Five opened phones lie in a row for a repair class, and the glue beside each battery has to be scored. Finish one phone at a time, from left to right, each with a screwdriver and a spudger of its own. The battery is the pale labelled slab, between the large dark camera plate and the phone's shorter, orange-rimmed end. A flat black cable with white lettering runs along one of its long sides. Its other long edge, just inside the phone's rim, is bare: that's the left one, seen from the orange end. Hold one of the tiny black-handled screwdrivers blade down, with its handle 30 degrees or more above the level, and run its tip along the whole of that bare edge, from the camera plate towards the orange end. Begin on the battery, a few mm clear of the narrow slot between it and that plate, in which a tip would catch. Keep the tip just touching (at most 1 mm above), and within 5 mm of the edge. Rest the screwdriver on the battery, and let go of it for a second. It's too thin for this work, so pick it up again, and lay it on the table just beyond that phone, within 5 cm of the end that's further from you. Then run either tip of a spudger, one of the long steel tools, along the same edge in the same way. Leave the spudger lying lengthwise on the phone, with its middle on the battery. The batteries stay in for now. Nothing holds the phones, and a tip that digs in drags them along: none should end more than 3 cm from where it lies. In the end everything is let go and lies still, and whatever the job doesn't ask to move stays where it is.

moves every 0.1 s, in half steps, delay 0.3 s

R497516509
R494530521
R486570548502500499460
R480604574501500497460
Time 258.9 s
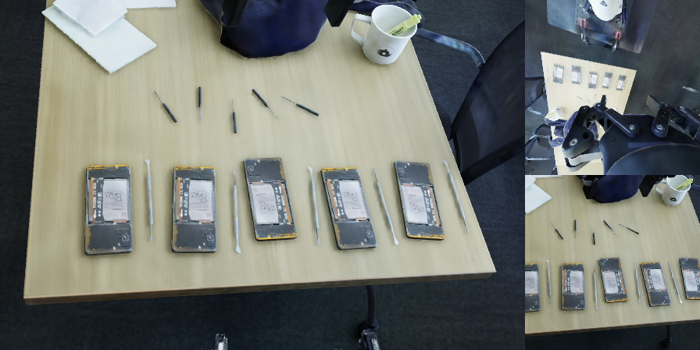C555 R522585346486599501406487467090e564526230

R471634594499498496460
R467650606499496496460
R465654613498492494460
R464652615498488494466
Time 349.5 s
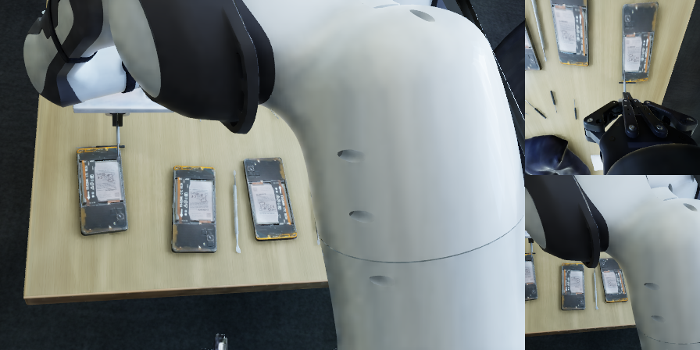C555 R479699404499600505401500483004e518556323

R501500504
R498500504
R498500504
hold
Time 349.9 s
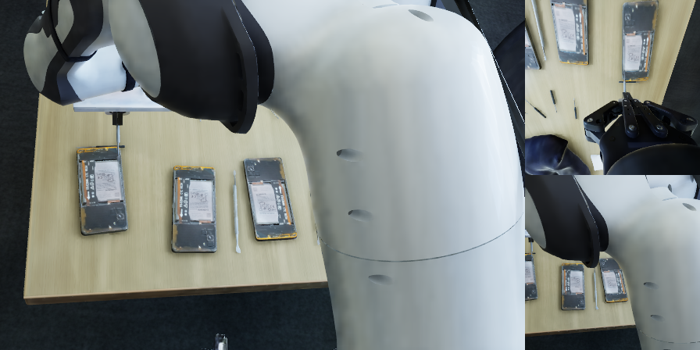C555 R479699405499600505401500483004e518556323

hold
hold
hold
R500488493497500499496
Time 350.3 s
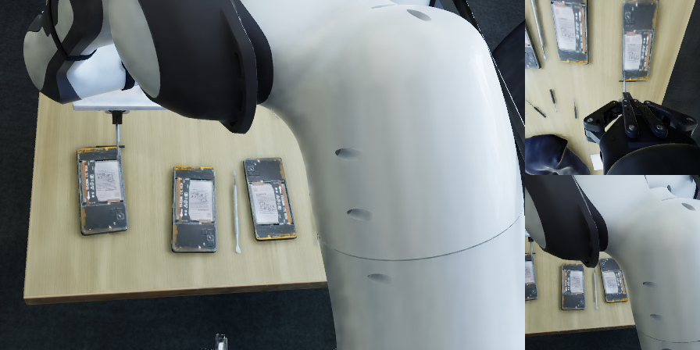C555 R479699405499600505401500483004e518557324

R500476486494500499496
R498476468478498496496
R497476452462498494496
R492484438452496493496
R486494432446496495496
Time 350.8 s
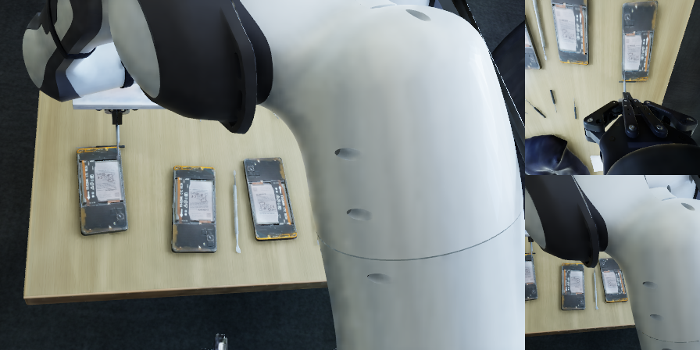C555 R479699404500600503401500483004e519557324

R481514428443498494496
R476532427442498496496
R473548427442498496496
R470556426443500494496
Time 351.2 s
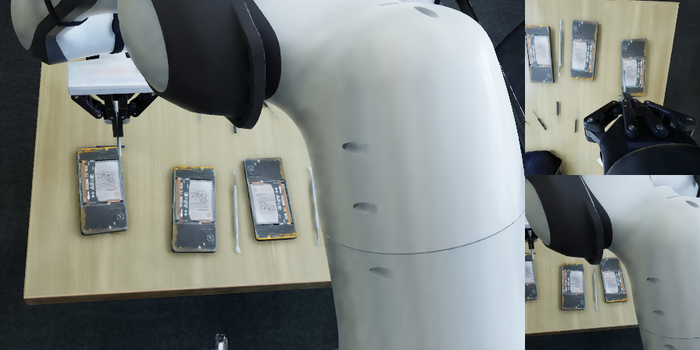C555 R481696394507597479402503480004e519558325

R470556441460502498496
R467552455475502502496
R471534474487502506496
R476514485493504507496
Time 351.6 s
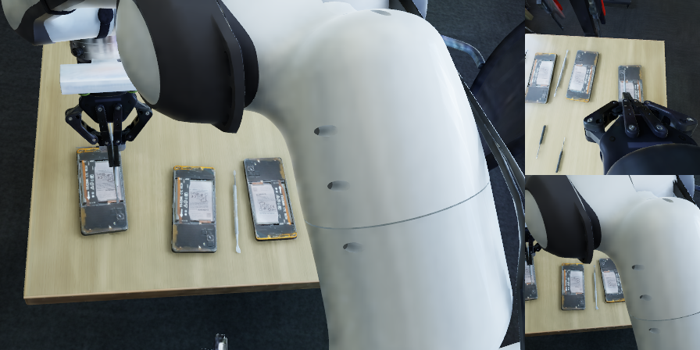C555 R481701382514587452403503477004e518569330

R478500493496504505496
R481496496496504505496
R479496494496504505496
R481500493496504505496
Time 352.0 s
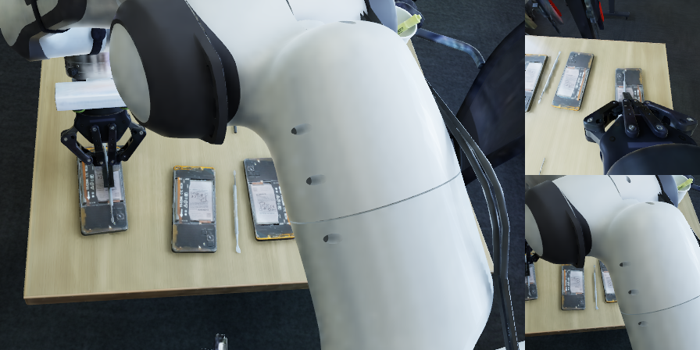C555 R480707378515583446403502477004e517576333

R481504493496504505496
R481504493497504507496
R481504493499504506496
R481504493499504506496
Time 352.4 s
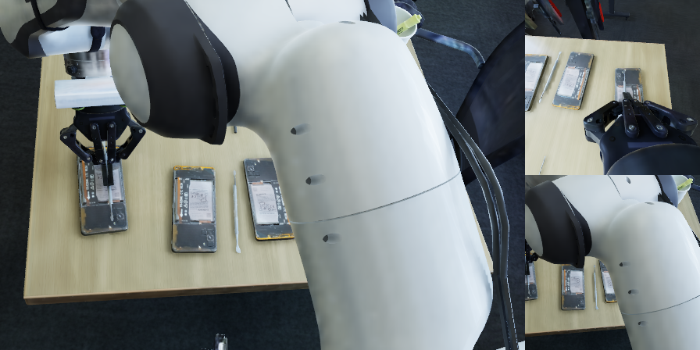C555 R480707379515583446403502476004e517576333

R481504493499504506496
R481506493499504506496
R485506496499504506496
R489506498
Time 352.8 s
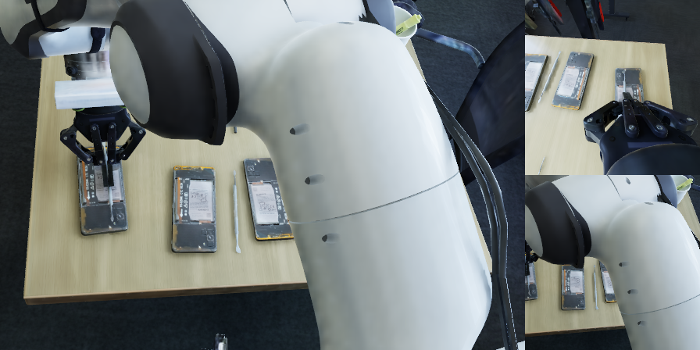C555 R479707378515583446403502477004e517577333

R491506501
R492504503
R493504504
R495504503
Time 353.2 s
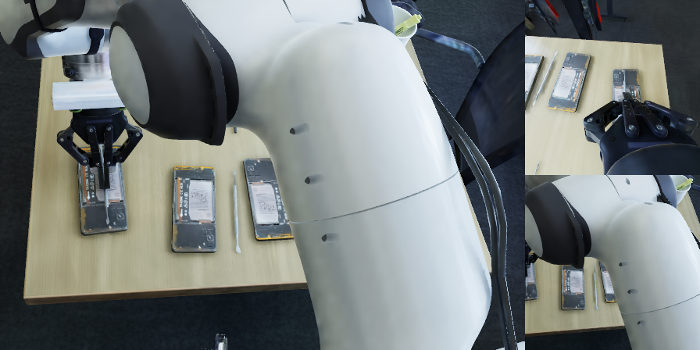C555 R478707377513582445403501477004e517577333

R497504502
hold
hold
hold
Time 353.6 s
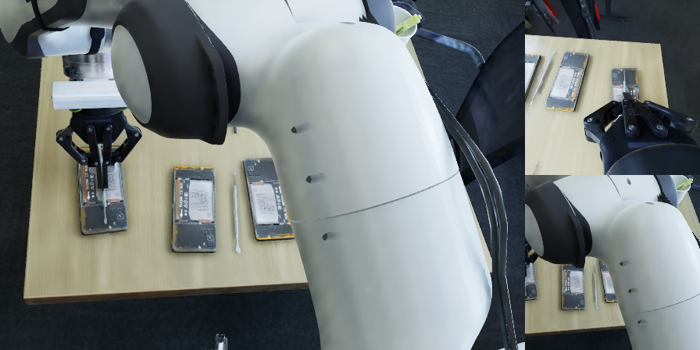C555 R477708378512583445402499478004e517577333

R500500500499500498514
R500498500499500498514
R502498499499500498513
hold
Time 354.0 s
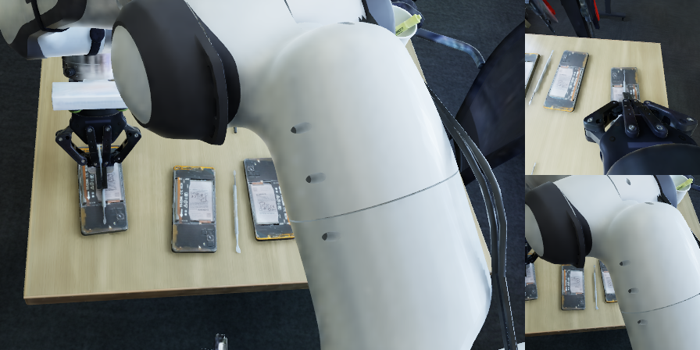C555 R477708378512583445402499478005e517577333

hold
hold
hold
hold
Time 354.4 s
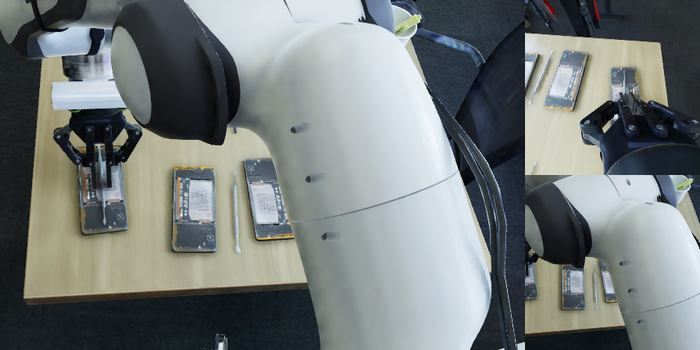C555 R477708378511583445402499478018e517578333

hold
hold
hold
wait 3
R500490500506500501500
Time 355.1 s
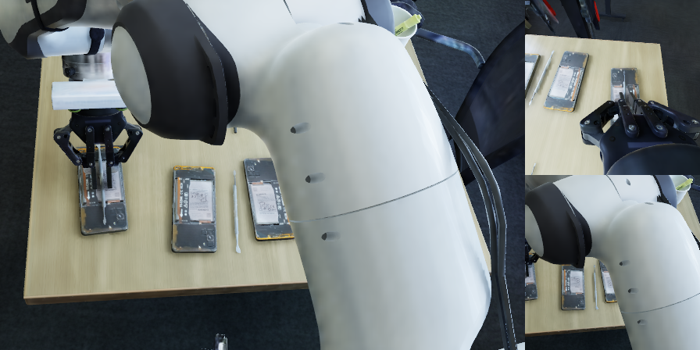C555 R477708378512582445402499478018e517577333

R500480500510500501500
R500476500528500506540
R500474500547500509540
R505472489560500511540
R516466477564500510540
R525464469566500509540
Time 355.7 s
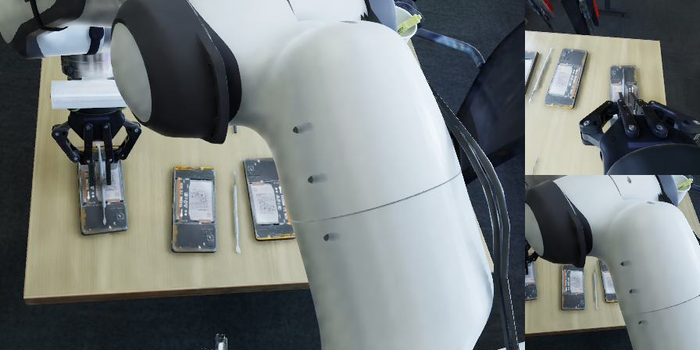C555 R476708380510586450402498479026e517575332

R531466467566498509533
R534474468553498508523
R532482469539498505513
R529484476524498503500
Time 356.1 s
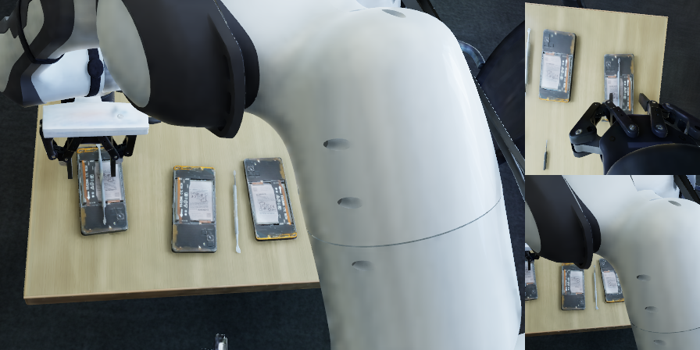C555 R473708382503598478402498479066e516561325

R524484486514498500500
R522484493510498501500
R517482496509498499500
R514484496507498500500
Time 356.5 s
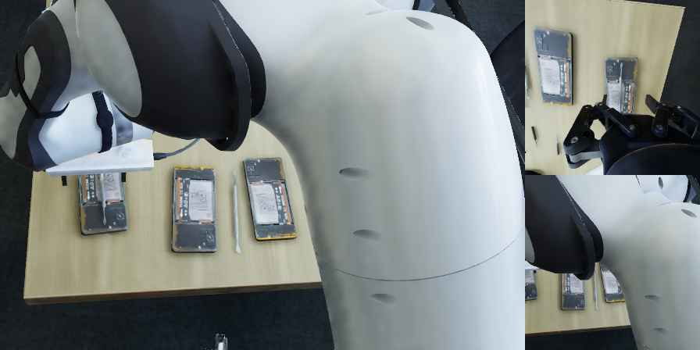C555 R474708378500600495402499479084e515554319

R513486494507498500500
R513486494507498500500
R513488494507498500500
R513488494507498500500
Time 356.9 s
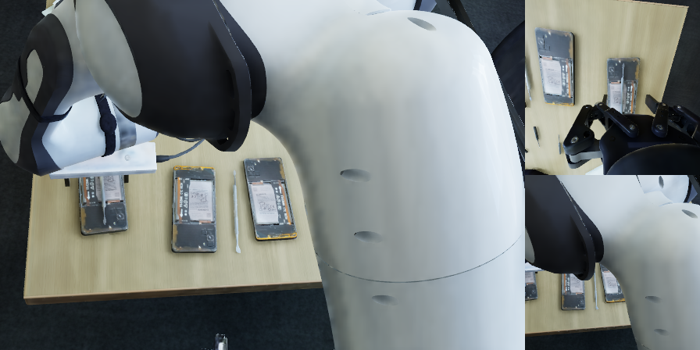C555 R475708378500600496402499479084e515554319

R513490494507498500500
R513488494507498500500
R511488495507498500500
R511488495507498500500
R511488495507498500500
R512488492
R507488493
R504490495
R502494499
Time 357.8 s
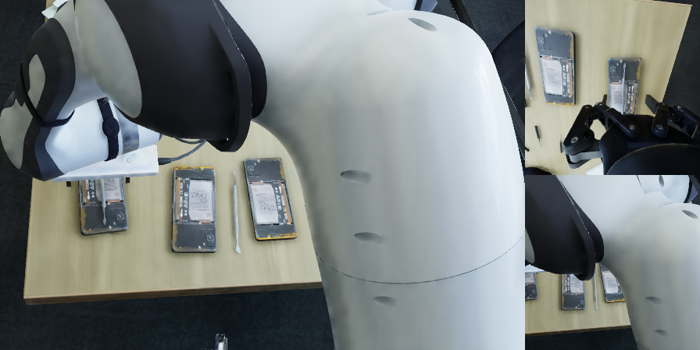C555 R476708378500600498402499479084e515553318

hold
hold
R499504503
R498504501
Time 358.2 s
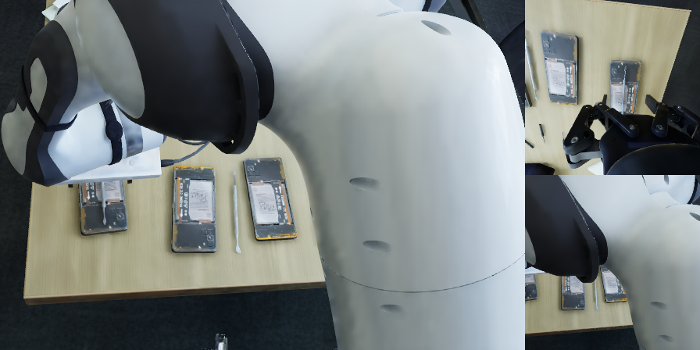C555 R477706377500600500402500478084e515551317

R498504501
R498504501
R498504501
R498504501
R498504501
R498504501
R498504501
R498504501
R498504501
R498504501
R498502501
R497502502
R498500504
R498500504
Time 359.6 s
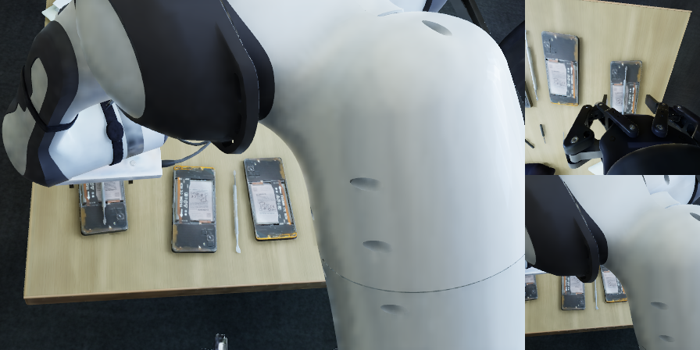C555 R477706377500600500402500478084e515551317

hold
hold
hold
hold
R500506500
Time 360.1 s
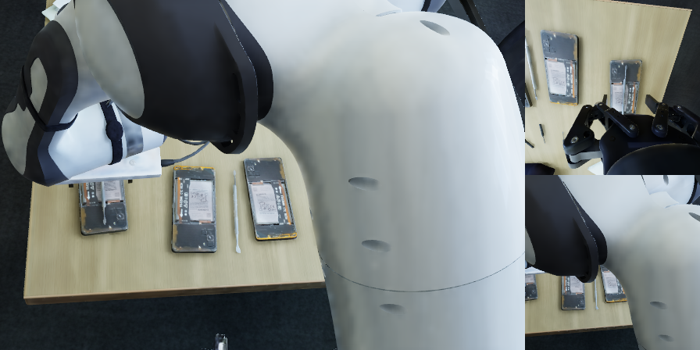C555 R477706378500600500402500478084e515552317

R500512500
R500516500
R500518500
R498516501
R498514501
R497510502
R497506502
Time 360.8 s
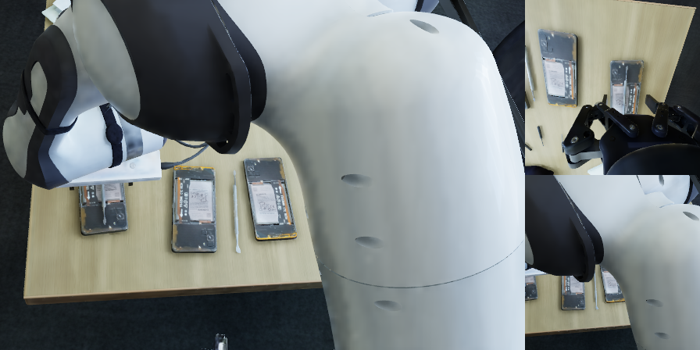C555 R477708377500600499402500478084e514553318

R497504502
R497504499
R497504499
R497504499
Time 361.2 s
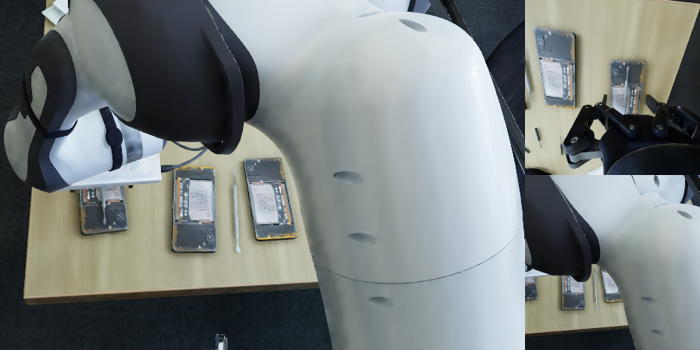C555 R477710378500600499402500478084e514554319

R497504499
R497504499
R497504499
R497504499
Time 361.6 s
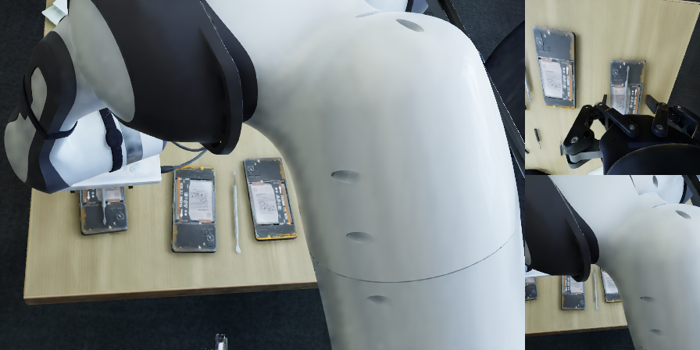C555 R477711378500600499402500478084e514555319

R497502499
R497502499
R497502499
R496504501
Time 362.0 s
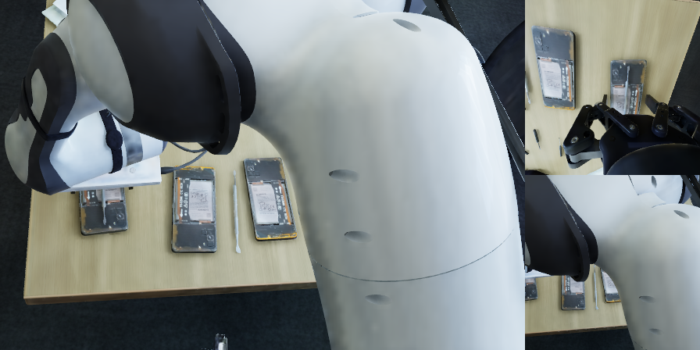C555 R477711378500600500402500478084e514555319

R497504499
R497504499
R497504499
R497504499
R497504499
